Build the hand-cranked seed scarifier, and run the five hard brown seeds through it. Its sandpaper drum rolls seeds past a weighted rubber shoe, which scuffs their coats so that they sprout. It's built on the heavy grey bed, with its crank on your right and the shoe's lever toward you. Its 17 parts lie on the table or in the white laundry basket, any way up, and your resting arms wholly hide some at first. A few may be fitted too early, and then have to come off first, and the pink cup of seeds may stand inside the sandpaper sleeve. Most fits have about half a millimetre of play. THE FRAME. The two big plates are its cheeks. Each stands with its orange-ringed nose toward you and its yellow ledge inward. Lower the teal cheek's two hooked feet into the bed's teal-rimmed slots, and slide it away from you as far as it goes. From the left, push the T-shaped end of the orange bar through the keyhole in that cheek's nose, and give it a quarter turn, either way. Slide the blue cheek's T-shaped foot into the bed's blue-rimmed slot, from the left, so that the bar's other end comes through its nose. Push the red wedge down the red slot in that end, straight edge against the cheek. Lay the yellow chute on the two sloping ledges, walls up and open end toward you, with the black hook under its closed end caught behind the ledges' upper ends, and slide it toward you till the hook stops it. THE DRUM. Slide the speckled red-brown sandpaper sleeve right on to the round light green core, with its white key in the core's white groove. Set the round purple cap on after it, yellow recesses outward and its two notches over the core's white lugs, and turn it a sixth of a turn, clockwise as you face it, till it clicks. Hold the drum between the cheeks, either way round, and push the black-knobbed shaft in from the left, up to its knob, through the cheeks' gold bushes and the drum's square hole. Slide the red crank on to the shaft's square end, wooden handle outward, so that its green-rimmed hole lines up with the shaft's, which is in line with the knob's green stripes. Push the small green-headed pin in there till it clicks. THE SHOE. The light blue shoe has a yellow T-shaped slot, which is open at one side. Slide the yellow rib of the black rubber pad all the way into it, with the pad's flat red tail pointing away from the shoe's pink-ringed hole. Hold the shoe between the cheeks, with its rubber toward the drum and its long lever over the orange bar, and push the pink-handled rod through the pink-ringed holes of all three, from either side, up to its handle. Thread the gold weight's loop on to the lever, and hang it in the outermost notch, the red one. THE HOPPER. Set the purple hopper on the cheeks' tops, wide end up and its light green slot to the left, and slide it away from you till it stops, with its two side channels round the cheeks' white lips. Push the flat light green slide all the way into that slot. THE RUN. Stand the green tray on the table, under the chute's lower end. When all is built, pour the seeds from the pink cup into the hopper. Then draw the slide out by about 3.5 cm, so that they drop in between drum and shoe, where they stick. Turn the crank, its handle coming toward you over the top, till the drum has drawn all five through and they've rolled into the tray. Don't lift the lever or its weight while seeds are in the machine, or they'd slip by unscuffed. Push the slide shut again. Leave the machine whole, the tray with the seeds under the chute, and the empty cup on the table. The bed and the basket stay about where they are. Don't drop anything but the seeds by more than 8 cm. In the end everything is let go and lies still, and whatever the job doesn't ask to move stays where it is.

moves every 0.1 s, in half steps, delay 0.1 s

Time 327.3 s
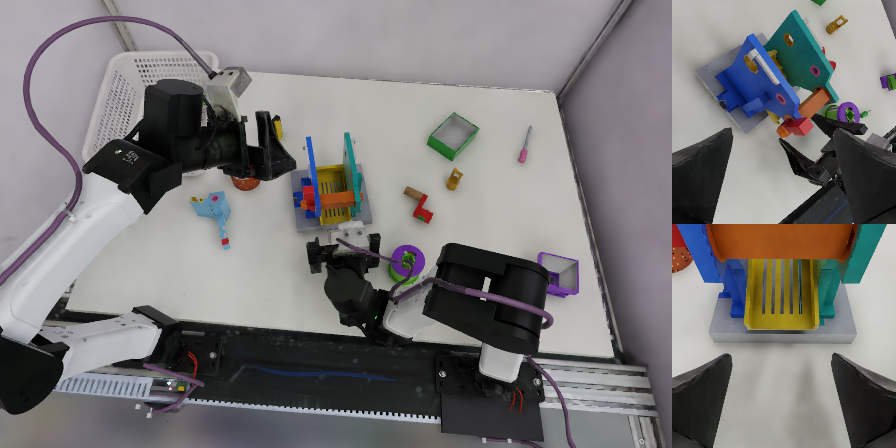C562 R504688346483514598599498517084 L477641357563549559577456454084

R503490494
R504492499
R503492497
R503492497
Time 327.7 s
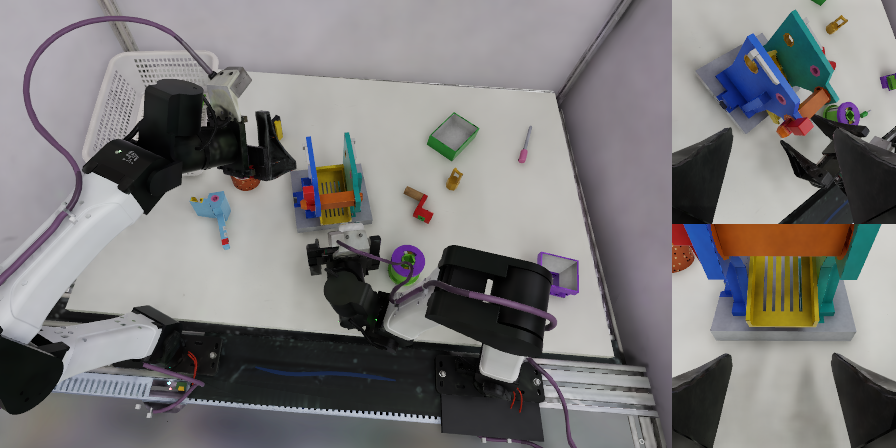C562 R505688345484514598599498517084 L477641357563549559577456454084

R503492497
R501492499
R501496499
hold
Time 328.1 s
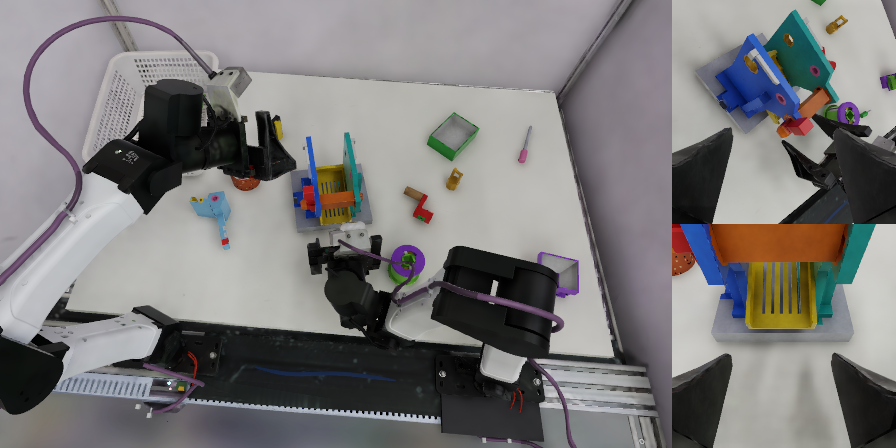C562 R505687345484514598599499516084 L477641357563549559577456454084

hold
hold
hold
hold
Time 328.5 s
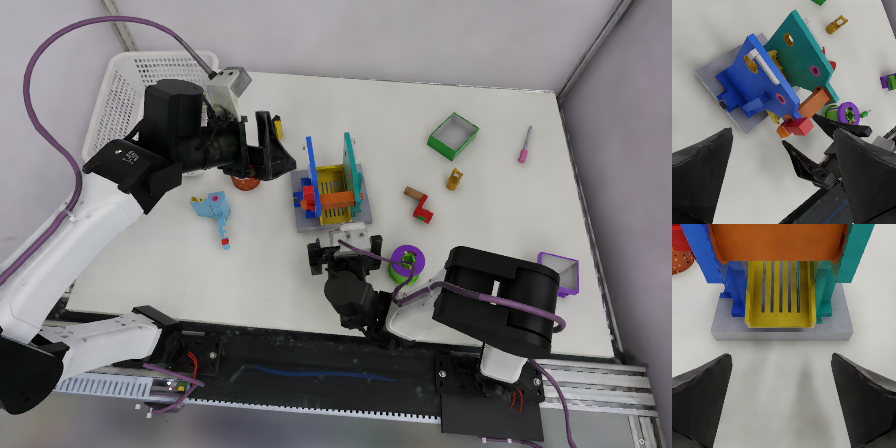C562 R505687345484515598599499516084 L477641357563549559577456454084

R487502498494498503500
R477504497487498507500
R462502493479498513500
R446494491473496518500
R444492485466498519500
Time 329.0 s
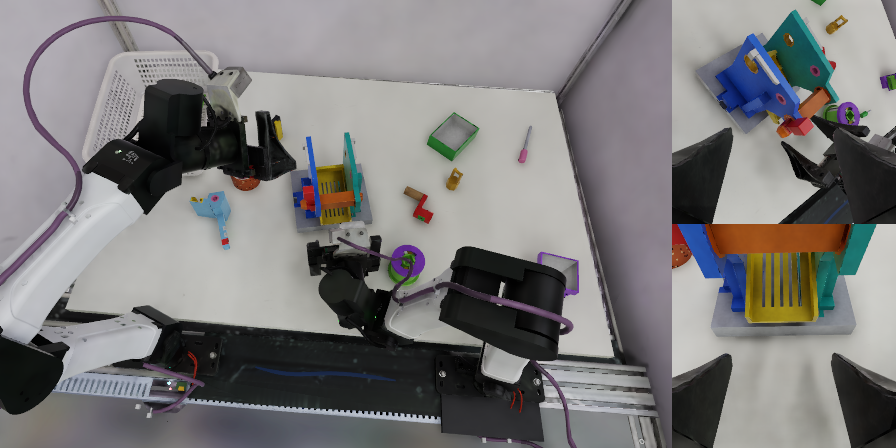C562 R503687344485520597599504515084 L477641357563549559577456454084

R454498478462498518500
R471500470457502514500
R485500465456506512500
R500494463455510511500
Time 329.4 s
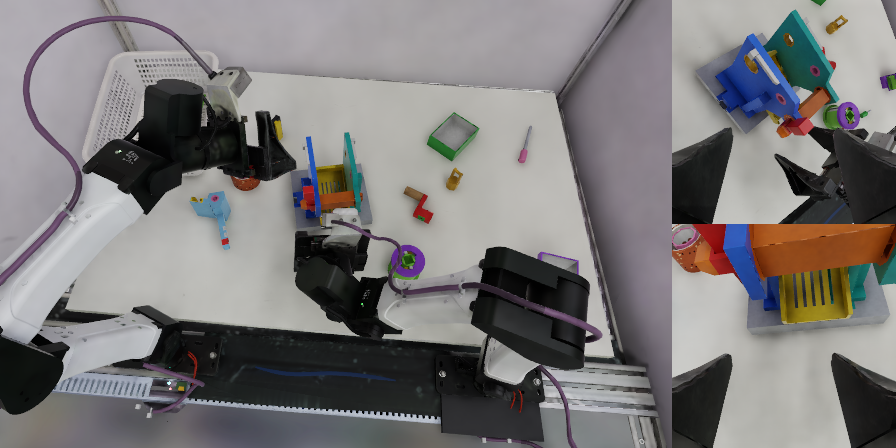C562 R497684342483534593598516512084 L477641357563549559577456454084

R512490461453514509500
R530484459452520508500
R544480459453524507500
R564476457452530505500
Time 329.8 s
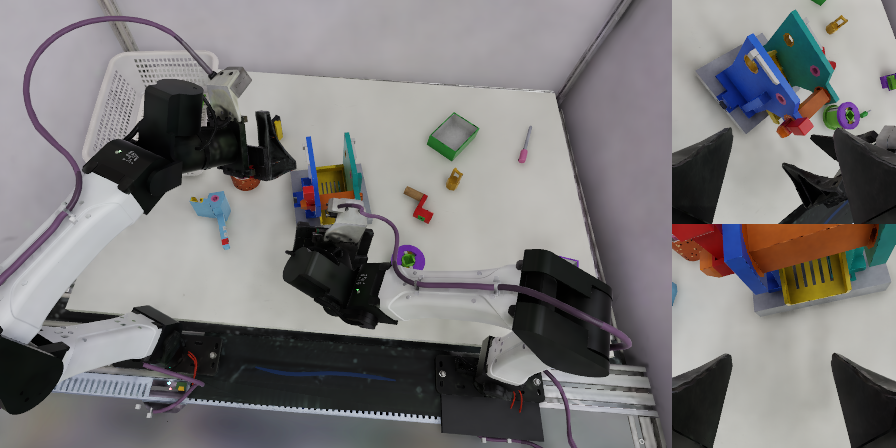C562 R498680337487550586597524500084 L477641357563549559577456454084

R577474455452534502500
R588472458450538501500
R598474463451542498500
R602482467452544497500
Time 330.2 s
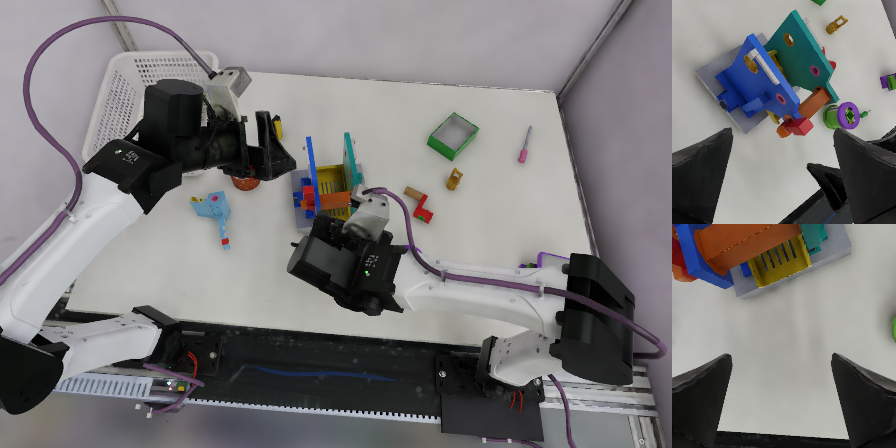C562 R507674331498566575594527480084 L477641357563549559577456454084

R604490468451544495500
R598498471451542495500
R591500475451542498500
R579504478450540501500
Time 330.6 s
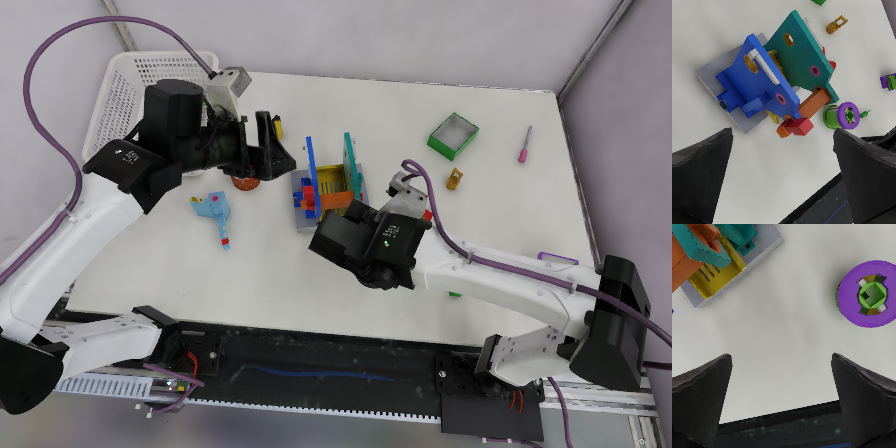C562 R521672329513580559587519455084 L477641357563549559577456454084

R571506481449538505500
R561512485450534509500 L523512483504500504500
R554514486450532512500 L543524466510500510500
R540514489455526517500 L558534448517498511500
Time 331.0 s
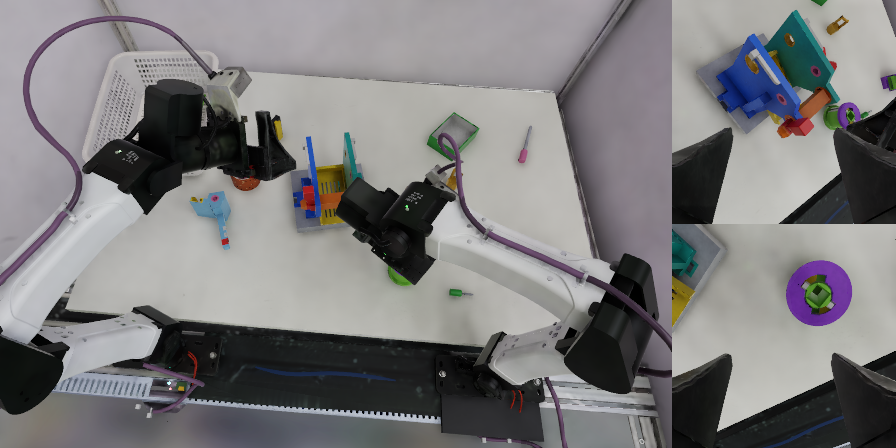C562 R531674329520590538575511435084 L480641355563550559577458452084

R527512490459522518500 L560538444521494513500
R518510493463516519500 L548534455524486510500
R509508492472508514500 L528518483520482506500
R509508494472506514500 L527518485523480503500
